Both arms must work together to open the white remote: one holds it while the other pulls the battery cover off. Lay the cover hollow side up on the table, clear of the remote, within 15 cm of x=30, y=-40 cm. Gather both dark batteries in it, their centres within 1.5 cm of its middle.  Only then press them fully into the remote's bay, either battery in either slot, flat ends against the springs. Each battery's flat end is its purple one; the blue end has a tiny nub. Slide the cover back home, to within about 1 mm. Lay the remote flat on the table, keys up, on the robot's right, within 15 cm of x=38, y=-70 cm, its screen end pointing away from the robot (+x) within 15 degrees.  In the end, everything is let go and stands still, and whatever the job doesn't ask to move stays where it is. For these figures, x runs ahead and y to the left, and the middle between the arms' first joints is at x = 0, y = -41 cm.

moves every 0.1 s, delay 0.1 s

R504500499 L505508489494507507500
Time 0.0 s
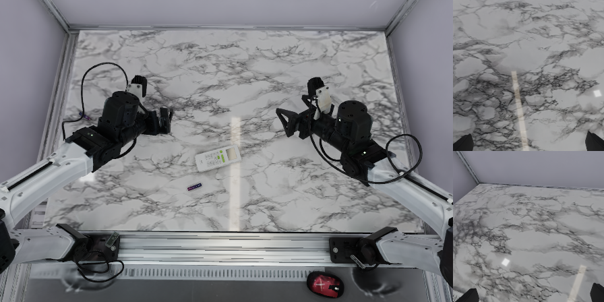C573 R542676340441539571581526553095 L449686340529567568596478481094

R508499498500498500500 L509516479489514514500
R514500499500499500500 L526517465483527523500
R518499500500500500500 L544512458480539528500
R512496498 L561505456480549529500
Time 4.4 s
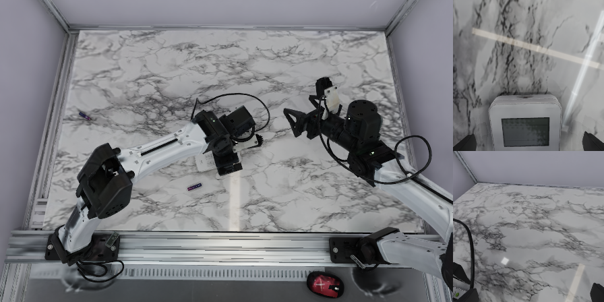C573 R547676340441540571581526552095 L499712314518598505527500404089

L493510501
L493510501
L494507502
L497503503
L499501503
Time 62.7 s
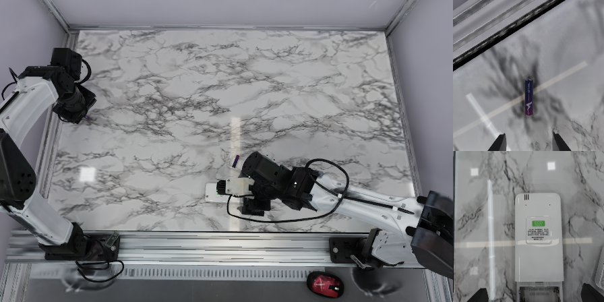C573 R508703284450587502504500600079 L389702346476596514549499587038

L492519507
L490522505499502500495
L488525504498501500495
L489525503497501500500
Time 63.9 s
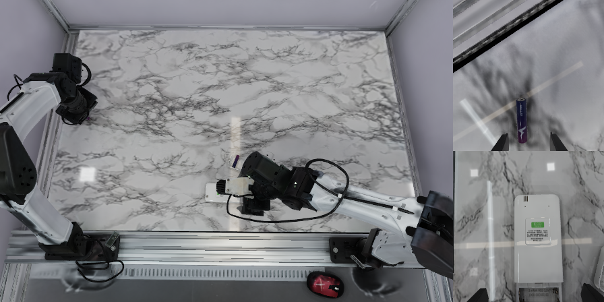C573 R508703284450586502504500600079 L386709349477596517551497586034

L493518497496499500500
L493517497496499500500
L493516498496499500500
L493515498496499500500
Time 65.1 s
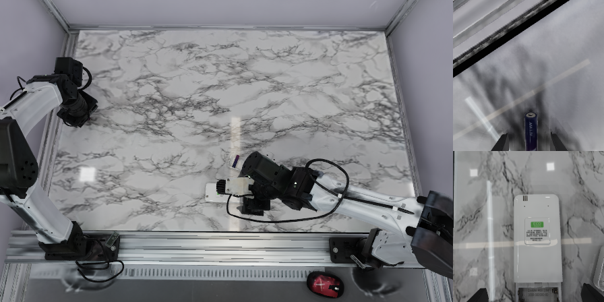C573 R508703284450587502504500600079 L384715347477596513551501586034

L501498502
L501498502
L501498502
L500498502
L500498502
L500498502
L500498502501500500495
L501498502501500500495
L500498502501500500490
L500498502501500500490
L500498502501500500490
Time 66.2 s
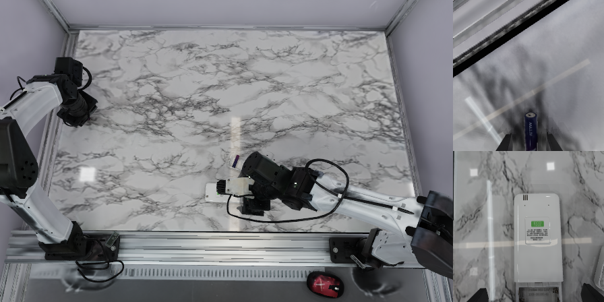C573 R508703284450587502504500600079 L384715347477596513551501586025

L500498501501500500490
L500498501501500500490
L500499500501500500492
L500499500500500500494
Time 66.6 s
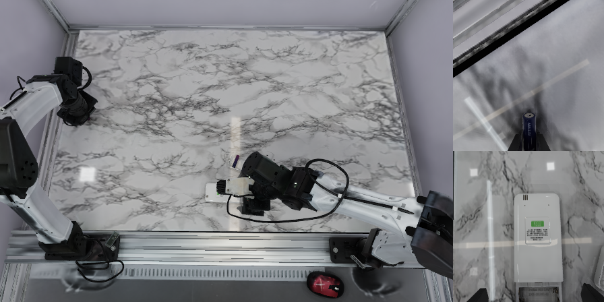C573 R508703284450587502504500600079 L384714348477596513551500586011

L500499500500500500495
L500499499500500500495
L500499499500500500495
R510500502496509496496 L500496499500500500505
R519499505492518493500 L500494498
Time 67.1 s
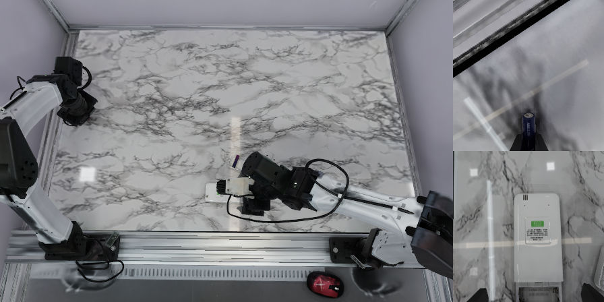C573 R508703284450587502504500600079 L384714348477596514551500586009

R534495510488534489495 L500487498
R544490515485546486490 L500481498499500500500
R551486522484555485495 L501473496
R554484525484560485490 L501468494498500500500
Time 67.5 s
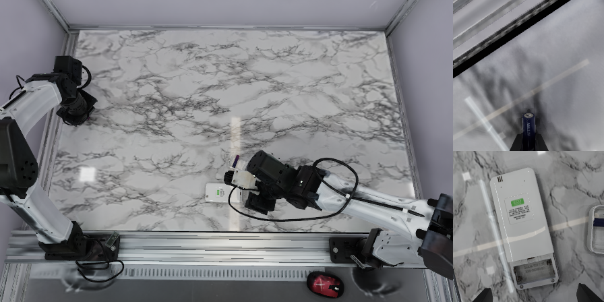C573 R516703286459591506532508594070 L384713348477596513551500586009

R552484527487562487490 L506466492499502500500
R550484527489562488495 L512467491499503500500
R550487527492562489490 L531471486500510500500
R550489528493563489490 L549475482500516500500
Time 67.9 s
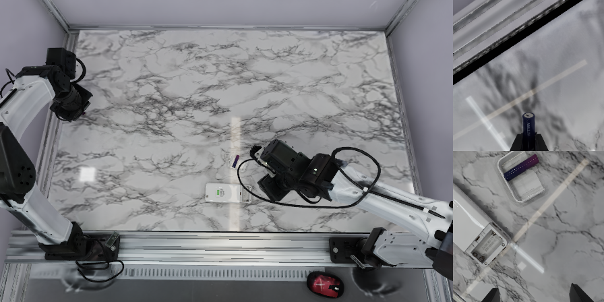C573 R531700293476596512579512561059 L385704348477596514552499586009

R551494529496563490490 L569479477499522500500
R551497529497563490490 L578487468497525501500
R549502527499558490490 L579496463494525501500
R546504526499554490490 L576501461494525502500
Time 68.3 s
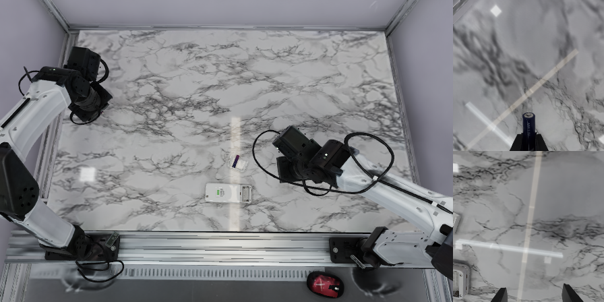C573 R544698301492598518600507506044 L406696345481595523569496572009

R535504521499539491490 L574502462494525502500
R526502516500527493490 L573502462495525502500
R515499510500515494490 L573502464495525502500
R509498506500508495490 L573502466496525503500
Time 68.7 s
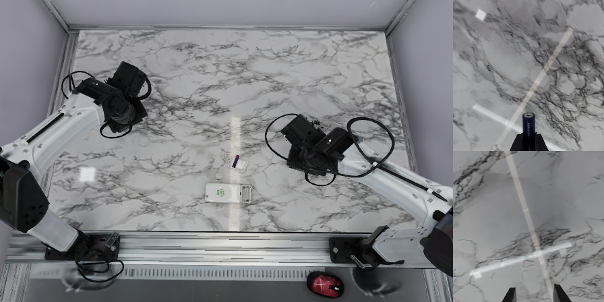C573 R553700306504598517595502469030 L432695335488596525587498550009

R506497504500504496490 L574503469497526503500
R505498504500503496490 L576506473497526503500
R505497504500502496493 L575513472496526504500
R505498504500502496500 L573517472496527505500
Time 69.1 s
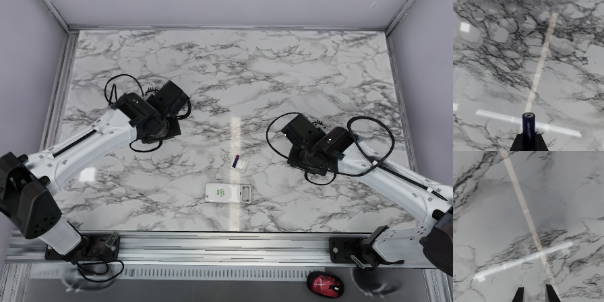C573 R553700306505598517594502465017 L458694326495596528597498523009

R505498503500501496500 L572518471496527505500
R504499502499501497500 L572518471496528505500
R503500500 L573519471496527505500
L572521471496527505500
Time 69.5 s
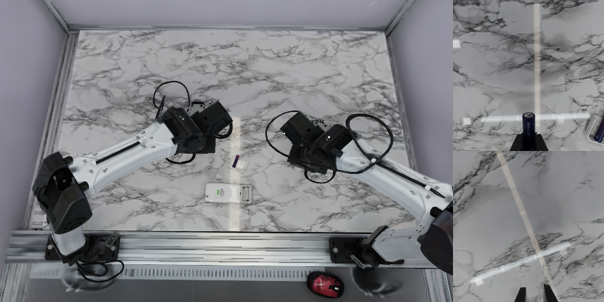C573 R554700307508598517593499464015 L482697318502596528600499495009

L567521473498525504500
L562520476499523503500
L544521483499516502500
L529521490500510501500
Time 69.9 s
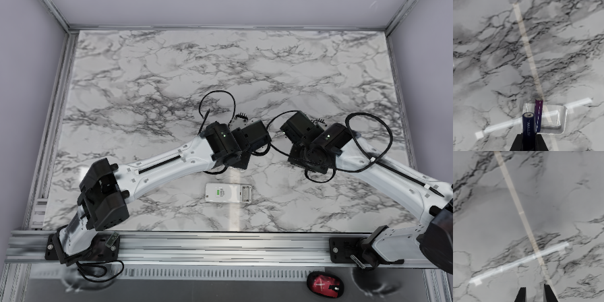C573 R555700307509598517593498464015 L506701311510596527596498471009

L509522493499505503500
L501520496499502503500
L499516498
L498516498
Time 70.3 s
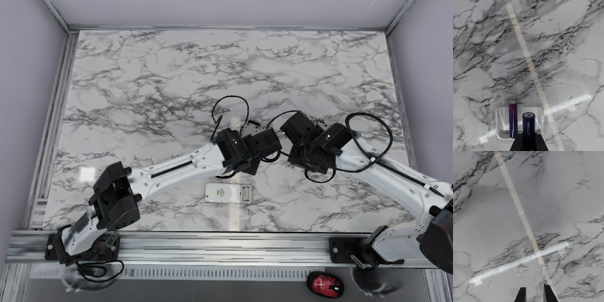C573 R555700307509598517593498464015 L511703309512596527594498465009

L497516497499501503500
L497516497498501503500
L496516497498501503500
L495517497498501504500
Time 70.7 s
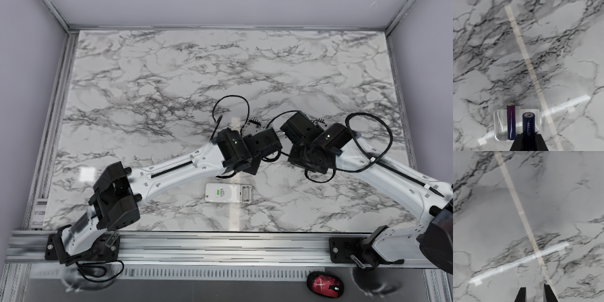C573 R555700307509598517593498464015 L511703309513595527594497465009

L496516496498501504500
L497513497499500503500
L498508499
L499502500
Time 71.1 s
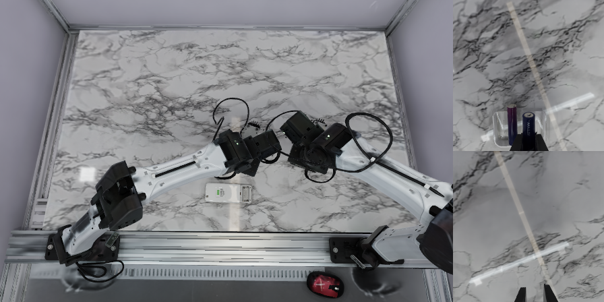C573 R555700307509598517593498464015 L510707309510596525594500465009

L501498501
L501498501
L501498501
L501498501
L501498500
L501498500
L501498500
L501498501
L501498500
L502499501
L503501501
L504504501
L505507501501500499500
L505507501
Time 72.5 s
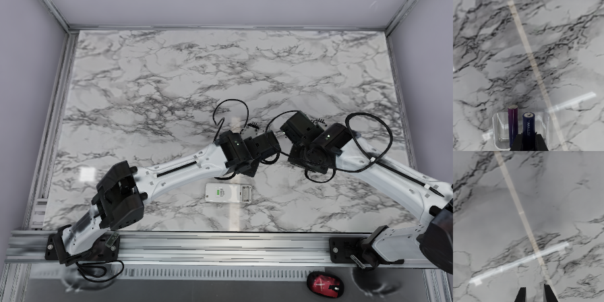C573 R555700307509598517593498464015 L510708309509596525594500465010

L504506501
L502507500
L500509499
L499511498
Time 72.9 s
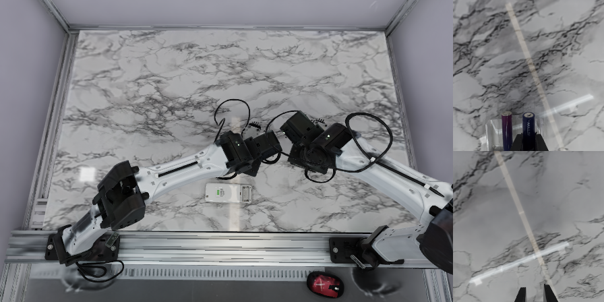C573 R555700307509598517593498464015 L511709309511596526594498465010

L498513497
L496513495
L495514493
L494512493
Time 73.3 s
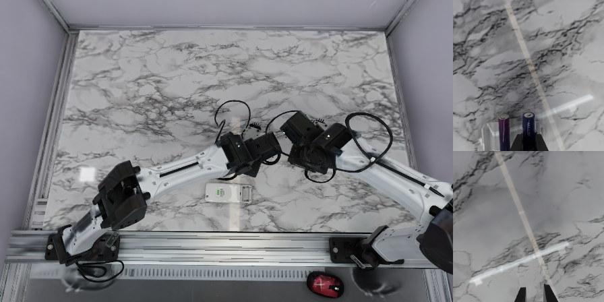C573 R555700307509598517593498464015 L511711309511596526593499465010

L495508494
L497503497
L498499498
L498499498
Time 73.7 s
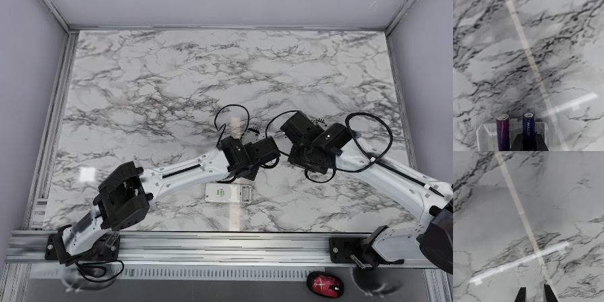C573 R555700307509598517593498464015 L511714308510596525593500464010

L498499498
L497499498
L497499498
L498499498
L498499498
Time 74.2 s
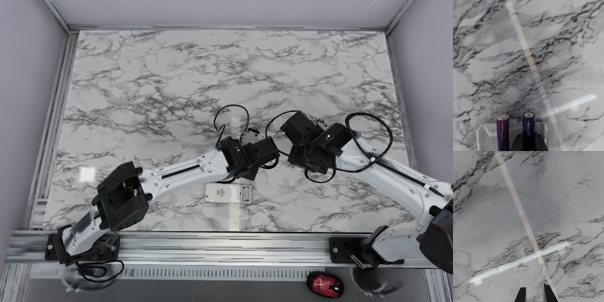C573 R555700307509598517593498464015 L511714308511596526594499465010

L498499498
L498499498
L498499498
L498499498
L498499498
L498499498499501501514
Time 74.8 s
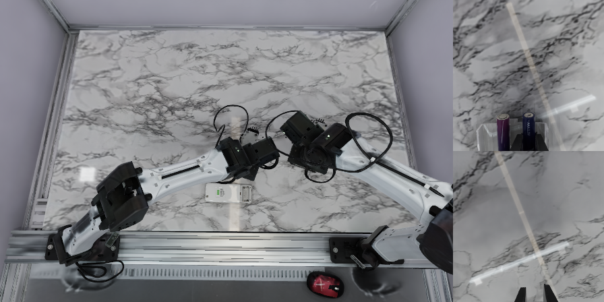C573 R555700307509598517593498464015 L511714308511596527594499465010

L498499498
L498499499
L501497500499501500491
L501497500499501500495
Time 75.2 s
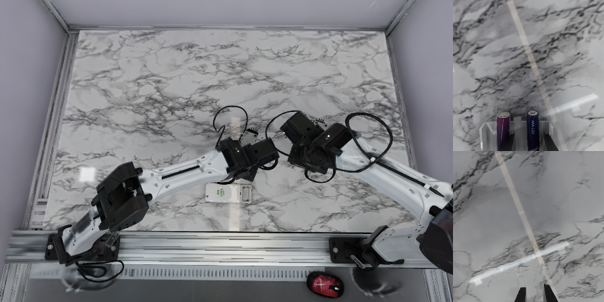C573 R555700307509598517593498464015 L510714307509596526594500465021

L502497500499501499493
L503497501
L503497502
L503497502
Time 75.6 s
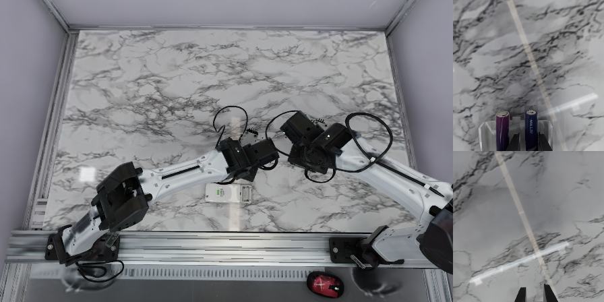C573 R555700307509598517593498464015 L510714307509596526594500465014

L503497502
L503497502
L502497502
L502496503
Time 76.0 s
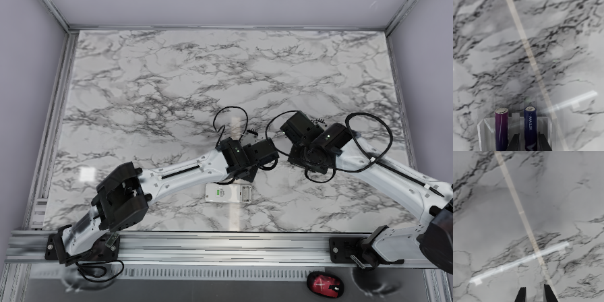C573 R555700307509598517593498464015 L509714306509597524593500464014

L502494503
L502492502
L502489502
L501488502
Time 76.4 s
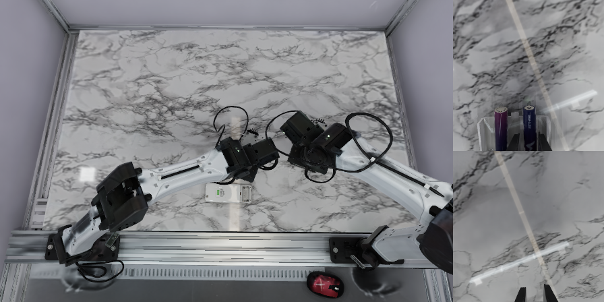C573 R555700307509598517593498464015 L510714306509597524593500464014

L501482502
L501478502
L502477502
L503478503
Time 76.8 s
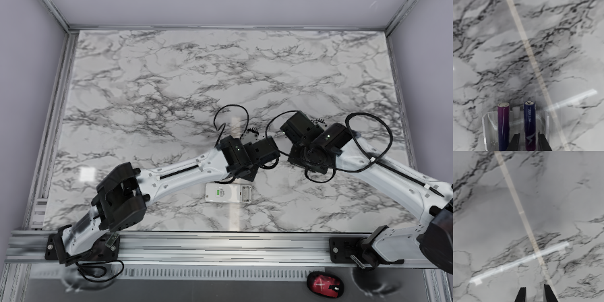C573 R555700307509598517593498464015 L510711306509597524593500464014

L501483502
L500488502
L499492501
L500493502
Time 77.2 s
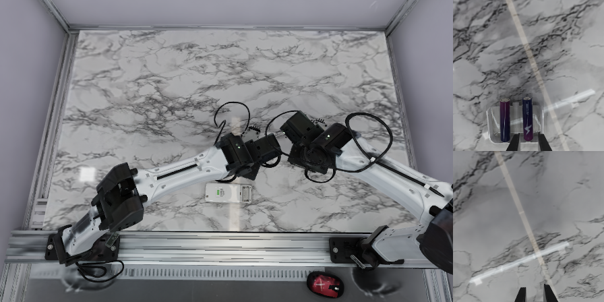C573 R555700307509598517593498464015 L510708306509597524593500464014

L501492502
L501492502
L501493502
L502493502
L501495502
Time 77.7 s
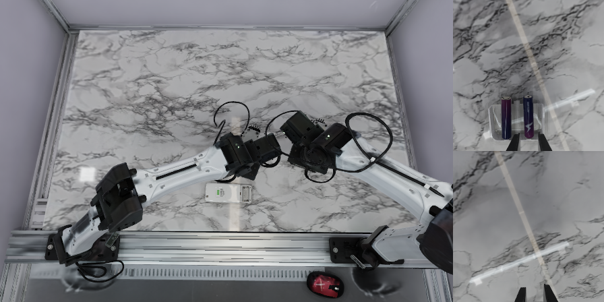C573 R555700307509598517593498464015 L510707306510597524593500464014

L501499502
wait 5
L500502501
L500502501
L500502501
L500502501
L506494500501503496500
L513485500501507492500
L514472494503520483515
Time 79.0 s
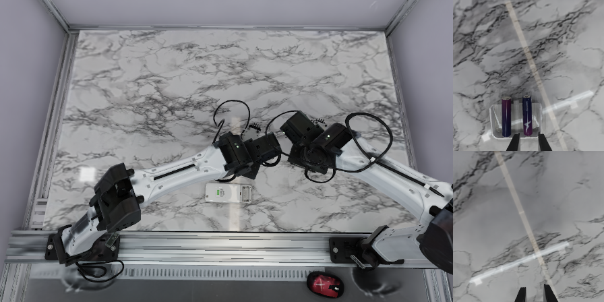C573 R555700307509598517593498464015 L511705307511596525593499463014

L512460487503533474515
R500501498500501499500 L497459476506546468535
R500501497499503499500 L493459474510554463525
R487499496498505498500 L486473473517557462538
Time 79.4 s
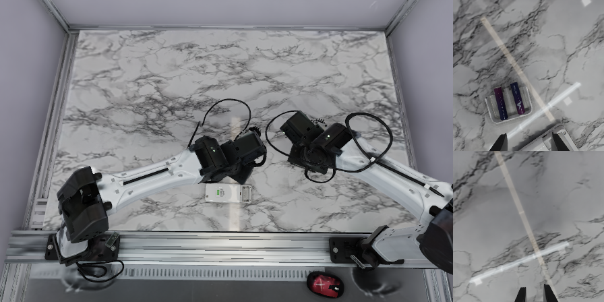C573 R555700307509598517593498464015 L508697302534591521579484441044

R474497495497506496500 L486485471522558463522
R449494495497506496500 L484497469527556464526
R432491496498506496500 L483499468531554464512
R424494497500506497500 L481503469531548467509
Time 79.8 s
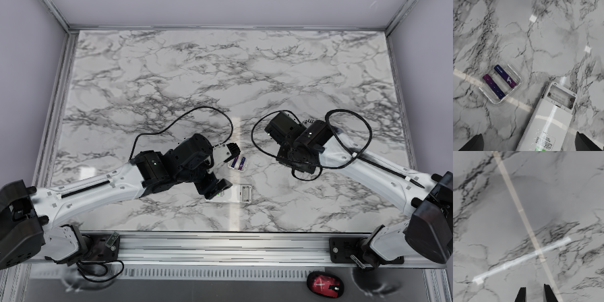C573 R544700307510598514592496461015 L495696295566575510538480410080

R424500497500506496500 L479505470529542470500
R428507497501505497500 L483508476520530478500
R431511499502504498500 L484512480511519487500
R448513499502503499500 L493505486505512491500
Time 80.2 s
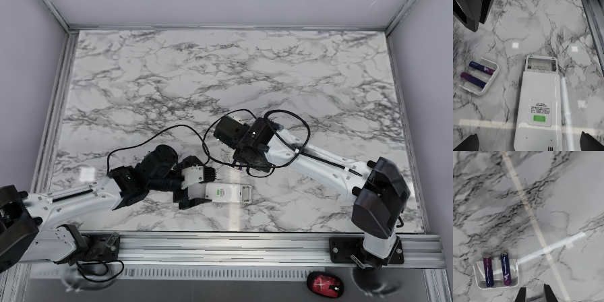C573 R516701308509598514592497460015 L486702289581559501505496400085

R462512500503502500500 L497501488502509494500
R484508499502501499500 L499500490500507495500
R496504499 L498501490499506496500
L497502490499505497500
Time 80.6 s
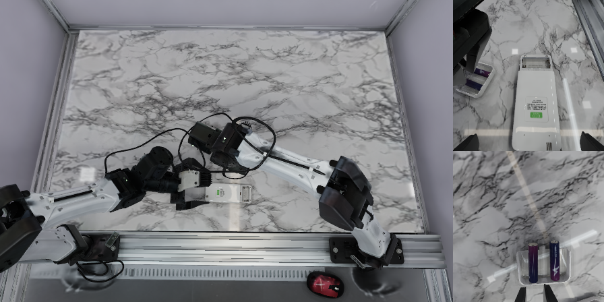C573 R504706308508598515591499459015 L485702288583556500500500400085

L497503490498505497500
L497503491498504498500
L498502494498503498500
L500501497
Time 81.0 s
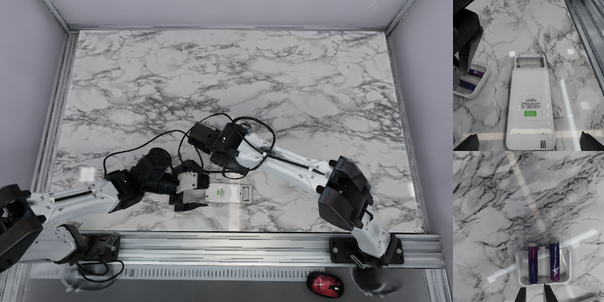C573 R504707308509598515591498459015 L485703286584554497497499400085

L500501498
L500502499
L499503500
L499503500
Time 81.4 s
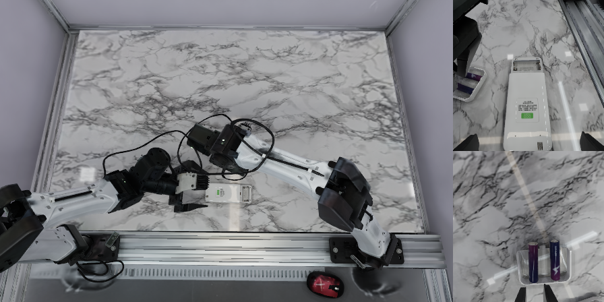C573 R504706308509598517591498459015 L485702285585553495495499400085

L499503500
L499503500
L499503500
L499503500
L499503500
R501501500 L502504501500499500500
R500503500 L504505503
R501507500500501499500 L509510504501499499500
R502512499499501498500 L513513504502498498500
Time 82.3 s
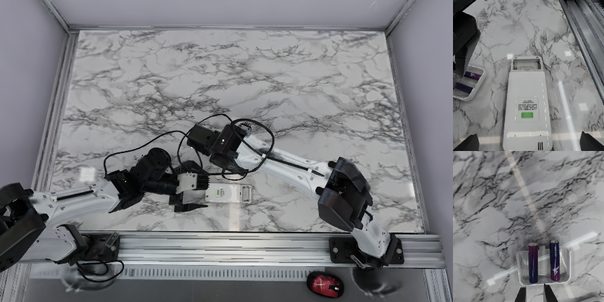C573 R504706308509598517591498459015 L485703286585553495495499400085

R503514499 L515514503502499497500
R503515499 L516514503502498497500
R503513499 L513511501502499497500
R503511499499500498500 L511510501502499498500
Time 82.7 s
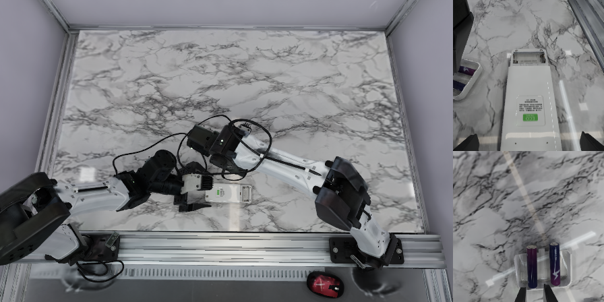C573 R504708308511598516591497458015 L487710286584553495495498400085

R503511498 L508504501502499498500
R503511499 L506504501502499498495
R502510499 L505504500
R502507499 L504505499
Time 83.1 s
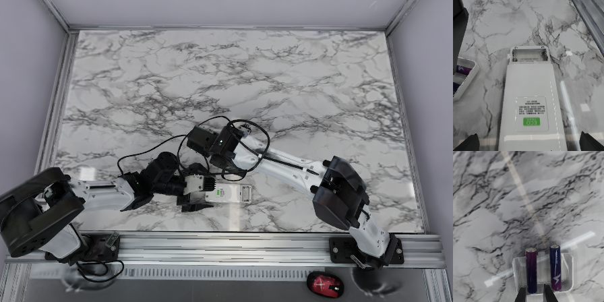C573 R505710308512598516591496458015 L488712286585552495495499400082

R501508499 L503505499500499500500
R501510500 L503503499
R501513500 L503502499
R501515500 L503501499
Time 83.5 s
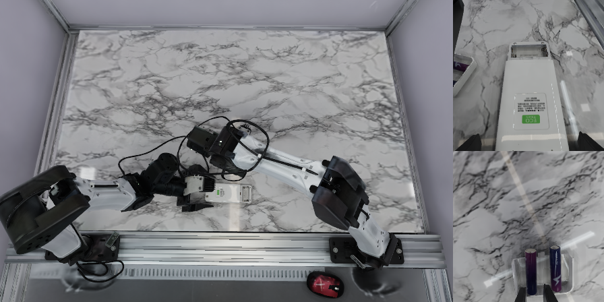C573 R505710308512598516591496459015 L488714286585552495495499400081

R501514500 L503501499
R502513499 L503501499
R503512498 L503500499
R504511498 L503501499
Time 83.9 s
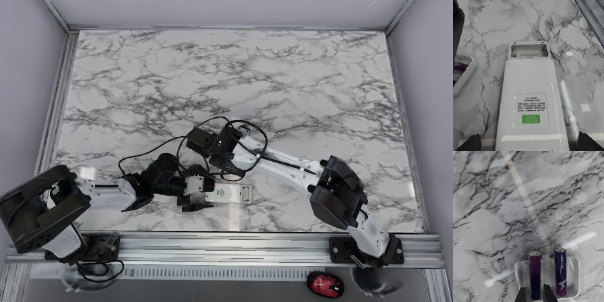C573 R504712308511598516591496458015 L488714286585552496495500400081

R504510498 L503500499
R504510498
R503508498
R501505499
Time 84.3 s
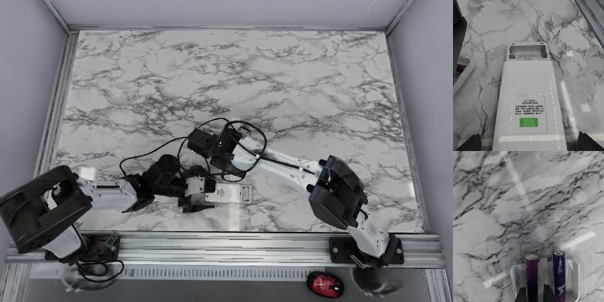C573 R505713308512598516591495459015 L489714286585552496496499400081

hold
hold
hold
hold
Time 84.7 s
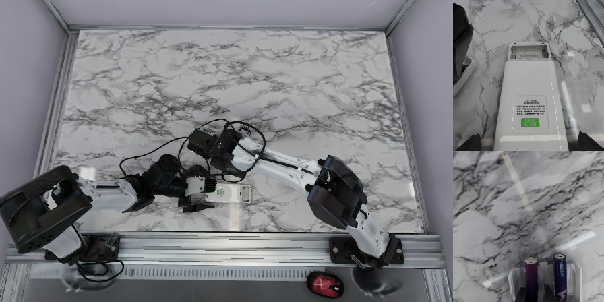C573 R505714308512598516591495458015 L489714286585552496496499400081

hold
R501500500500500499495 L500500500500500500495
R501500500500500499495 L500500500500500500495
R501500500500500499493 L500500500500500500490
R501499500500500500495 L500500500500500500490
R500499500500500500495 L500500500500500500490
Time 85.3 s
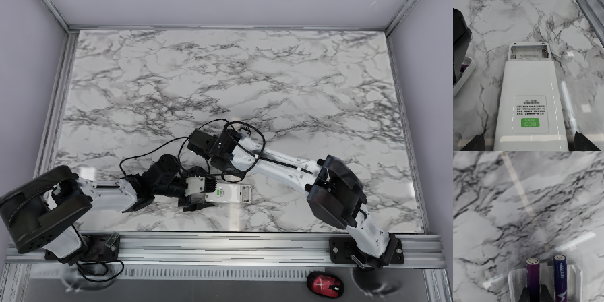C573 R505714308513598516591495458009 L489714286585552496496499400072

R500499499500500500495 L500500500500500500490
R500499500500500500495 L500500500500500500490
R500499500500500500505 L500500500500500500490
R500499500 L500500500500500500490
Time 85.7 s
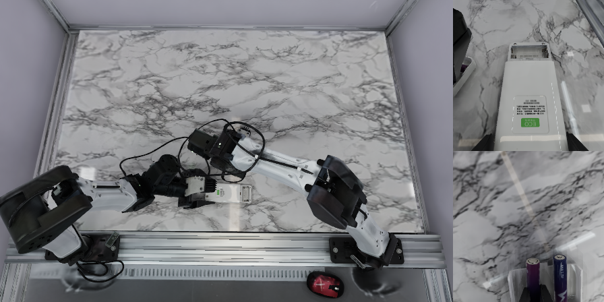C573 R505714308513598516591495458009 L489714286585552496496499400058

L500500500500500500490
L500500500500500500490
L500500500500500500495
L500500500500500500495
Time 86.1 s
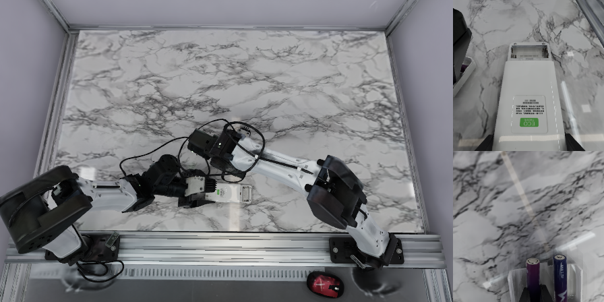C573 R505714308513598516591495458009 L489714286585552496496499400055

R501497500 L500500500500500500495
R501496499 L500500500500500500505
R501493499
R501490500
R501484500499500500500
